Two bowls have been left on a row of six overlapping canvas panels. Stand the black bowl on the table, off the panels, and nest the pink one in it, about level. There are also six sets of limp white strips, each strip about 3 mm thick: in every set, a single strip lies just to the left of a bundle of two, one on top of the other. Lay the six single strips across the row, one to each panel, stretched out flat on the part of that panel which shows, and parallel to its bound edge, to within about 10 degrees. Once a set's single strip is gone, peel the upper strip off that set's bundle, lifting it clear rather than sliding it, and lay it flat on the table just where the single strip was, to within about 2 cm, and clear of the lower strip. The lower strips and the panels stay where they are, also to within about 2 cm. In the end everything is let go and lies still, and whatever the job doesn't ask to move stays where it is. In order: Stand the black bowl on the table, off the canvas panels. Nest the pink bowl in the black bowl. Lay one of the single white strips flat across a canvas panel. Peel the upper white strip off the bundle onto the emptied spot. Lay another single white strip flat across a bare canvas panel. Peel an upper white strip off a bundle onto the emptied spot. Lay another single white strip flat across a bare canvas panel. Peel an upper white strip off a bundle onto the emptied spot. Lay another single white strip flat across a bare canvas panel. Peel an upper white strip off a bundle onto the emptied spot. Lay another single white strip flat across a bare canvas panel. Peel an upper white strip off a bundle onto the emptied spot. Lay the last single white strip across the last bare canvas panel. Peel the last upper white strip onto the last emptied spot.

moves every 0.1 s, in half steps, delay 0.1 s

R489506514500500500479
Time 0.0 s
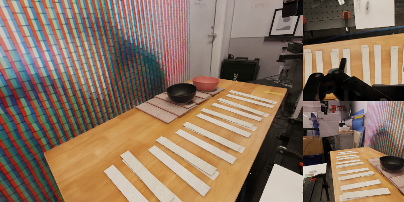C525 R578502344509599490421501439083e678435298

R478512528502500499479
R455526559504500500482
R434536586508498498491
R412548614512498497500
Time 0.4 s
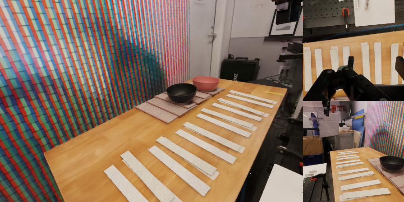C525 R575505347509599491421501439063e675434301

R397556630511496495500
R386560638513494494500
R381560642513494494500
R378560641514494493500
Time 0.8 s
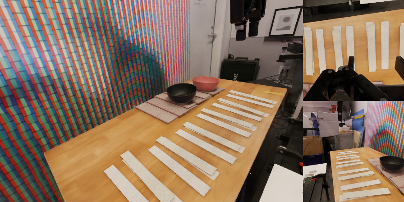C525 R561514368510599499421507439062e659429313

R376560642515494495500
R376558640517496494500
R375558638518498496500
R373558639518500496500
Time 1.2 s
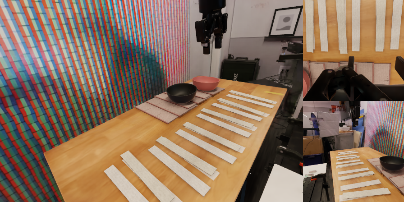C525 R545523388513599508424515437062e642430331

R373560639518500496500
R372560642516500497500
R369562641517500499500
R370560638515502499500
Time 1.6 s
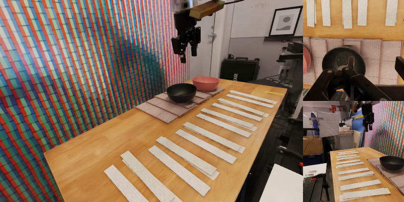C525 R530532408515597517426523437062e626438348

R374560636515502499500
R389552621513502499500
R406544606512502497500
R427530580509502496500
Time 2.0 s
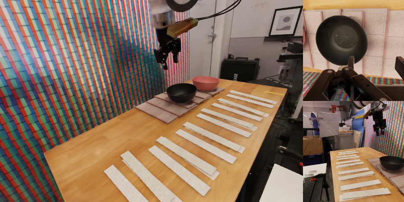C525 R515541425514596523426526438062e613450360

R444518564507502497500
R459508548505502496500
R469502539
R482496528
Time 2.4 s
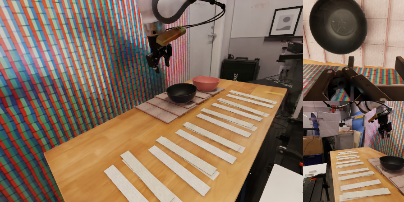C525 R508545432514596525425527439062e606459365

R490494520
R497494512
R501492511503498496500
R502492508505498496500
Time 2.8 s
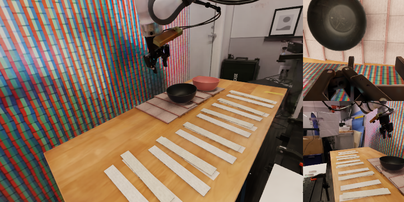C525 R506545434514596525424526440062e603462366

R503492507504498494500
R503494505502498495500
R502498504
hold
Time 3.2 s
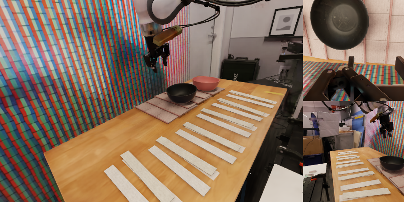C525 R506544434516595526425529440062e603463365

hold
hold
hold
hold
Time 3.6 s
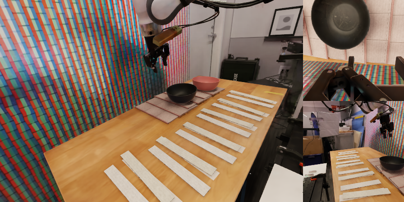C525 R506545435516595526426529440062e602463366

hold
R507518497
R514538493499500498500
R528582489496500495500
R542618485495500494500
R545638488493500494500
R546644490493500494500
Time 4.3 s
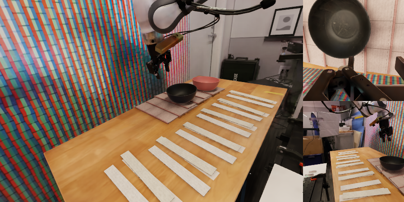C525 R510555434520595524428531438062e602465367

R540626495494502496500
R533606500
R523580502
R518564505
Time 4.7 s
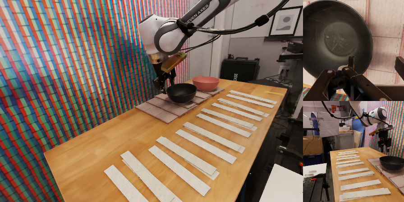C525 R516576434525595520430532436062e600470370

R513548505500504504500
R511540504501506506500
R507534501501506506500
R505530502503504505500
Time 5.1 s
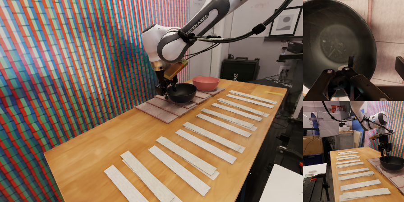C525 R518582435525595519430532436062e600472371

R504520498503504505500
R503514496503504505500
R500508496501506506500
R500504496501506506500
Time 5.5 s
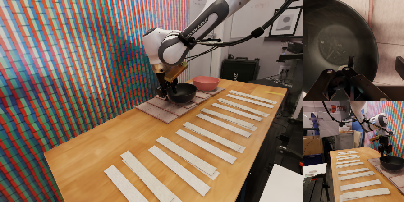C525 R519584435525595520430532436062e600473372

R500504496501506506500
R500504496501506506500
R502504495501504506500
R504502494
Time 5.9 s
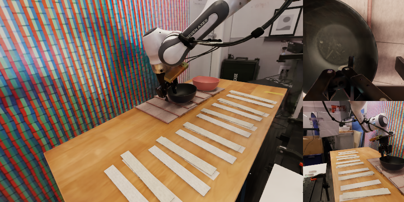C525 R518585435524595520429531437062e600473372

R506498493
R506492493
R504488494
R503490496
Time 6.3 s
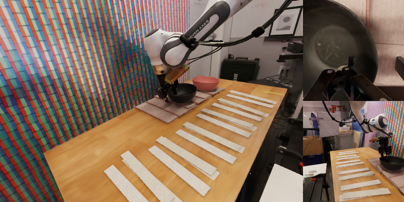C525 R519585435523595520428530438062e601472372

R501494497
hold
hold
R499504503
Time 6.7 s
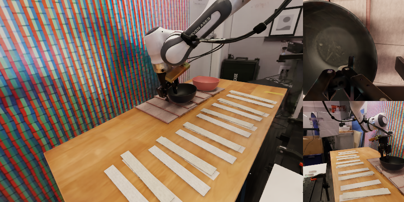C525 R519584434523595520428530437062e601471372

R499504503
R497502504
R496502502
R496502502
R496502502
R496502502
R496502502
R496502502
R496502502
R496502502502500499460
R496502502502500499460
R496502502500500500460
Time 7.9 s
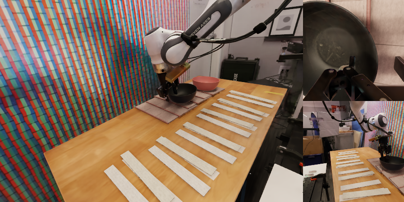C525 R519584434523595520428530437050e601471372

R496500502500500500460
R496500502500500500460
R498500501500500500468
R498500501500500500477
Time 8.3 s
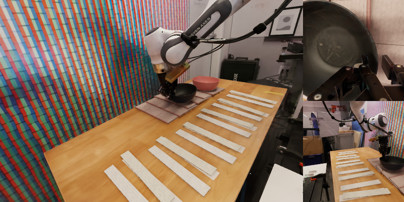C525 R519584435523595520428530437015e601471372

R500500500500500500486
R500500500500500500495
hold
hold
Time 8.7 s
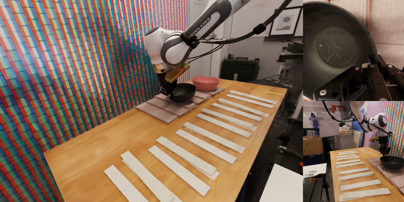C525 R519584435523595520428530437004e601471372

R502480499
R502460499
R502416499
R505376497
R542348509
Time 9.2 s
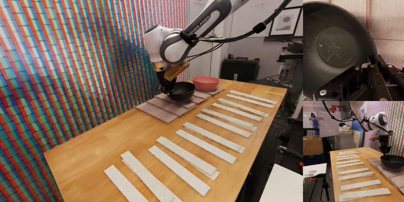C525 R517580436522595521427530438004e602470371

R575338518
R624378539493498499497
R666424553491498500497
R694464560489498501497
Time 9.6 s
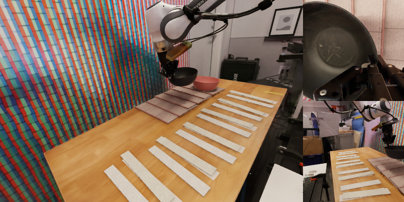C525 R526559444522595521427531439004e610460370

R698486560490496502497
R696492556491496504497
R692488551492496506497
R687484549494494507497
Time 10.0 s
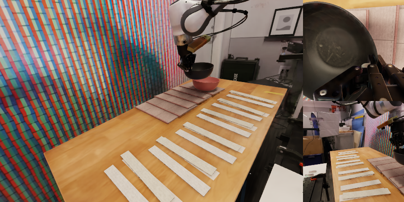C525 R550559456522596518426528439004e621452371

R682482549494494507497
R680480550494494507497
R679482551494496507497
R675482553494496507497
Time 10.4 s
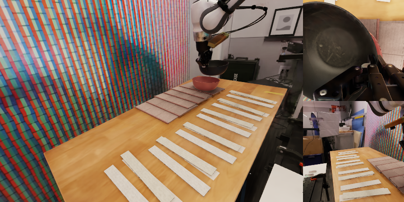C525 R580558470520597515426525438004e632447372

R673484554496496506497
R669486555498496505497
R669488558498494505497
R642528548498494505497
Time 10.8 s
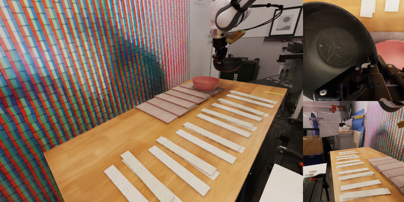C525 R603558480519597514425524438004e639445374

R617568538500494504497
R568602519500496504497
R530622503500496504497
R505610497500494504497
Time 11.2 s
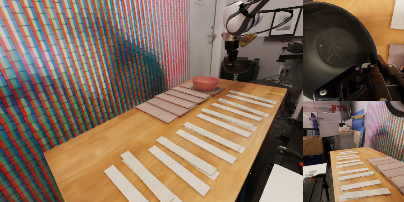C525 R621569487518598513425522438004e644449379

R501590497
R504562498
R507544501
R507530501
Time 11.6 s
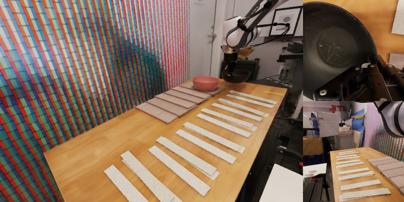C525 R620583486516598512426520436004e643454384

R507522501
R507516501
R508512503
R508506503
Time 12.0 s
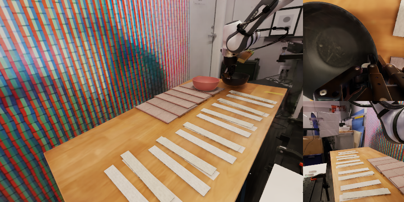C525 R620586486516598513427520435004e643456386

R506500504
R506498504
R506496504
R506496504
R506496504
R505498502
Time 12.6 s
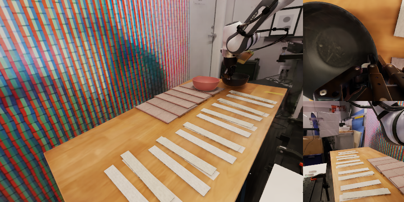C525 R620587486516598513427521435004e642456386

R504498498
R503500496
R502500495
R502500495
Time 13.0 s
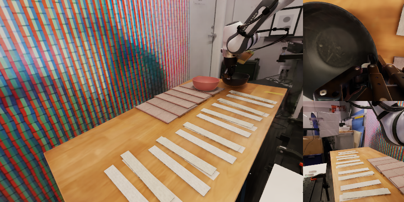C525 R620587487516598514426522436004e642456386

R502498495
R501496497
R501496497
R501496497
R501496497
R501496497
R501496497
R501496497
R501496497
R501496497
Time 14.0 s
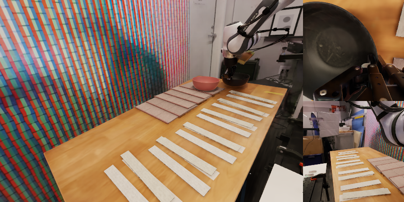C525 R621587486516598514426521436004e642456386

hold
hold
hold
hold
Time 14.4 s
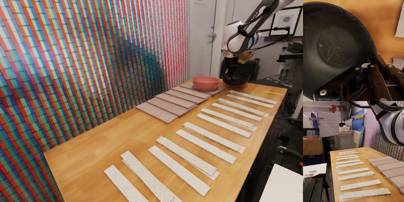C525 R621586486516598514426522436004e642455385

R501500502500500500540
R501498502500500500540
R497482499500500500540
R494466496500500500540
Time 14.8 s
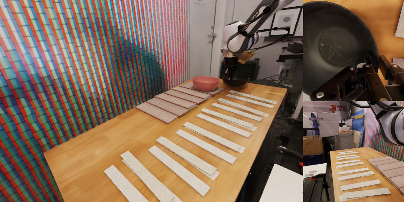C525 R621586486516598515426522436024e642455385

R483430488499500498539
R474402477497500499530
R437386461496502500522
R403384448494502501514
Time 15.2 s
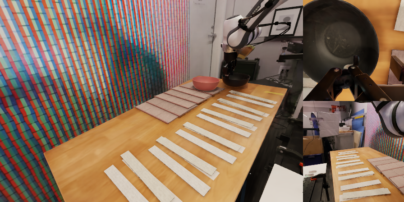C525 R619577487516597517427523436053e642452381

R366416439492502502505
R340450436491502504500
R329478441491502504500
R327494451489502505500
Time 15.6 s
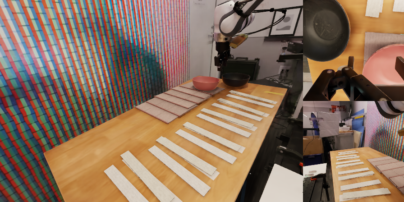C525 R600562479516597517427523436063e638446374

R331500460489504505500
R331504469489504505500
R351508479489504505500
R370512486487504506500
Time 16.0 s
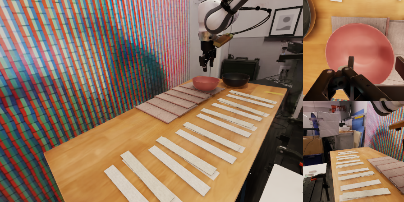C525 R576559471514598515427521435063e631447372

R400514494489504505500
R421516497489504505500
R440516499491504504500
R449516500491502504500
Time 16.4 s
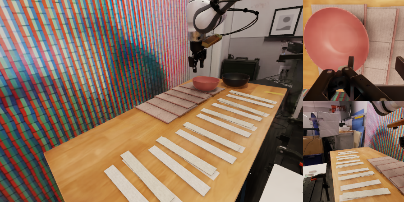C525 R562559468513598514426519435063e626451374

R462514500490502502500
R471514500492502502500
R478514501492504502500
R482514500492504502500
